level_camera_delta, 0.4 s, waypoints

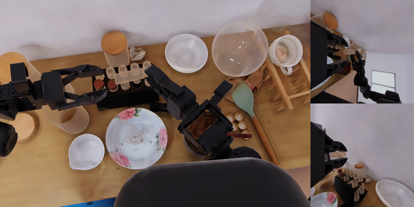R -13 676 296, -67 11 74, 2 99 -13, 24. L -136 656 263, 96 14 25, 25 0 -97, 49. Camera 916, 0 95 30, 100 0 0

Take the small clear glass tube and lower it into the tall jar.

R505500496496500514485 L508500503500500500499
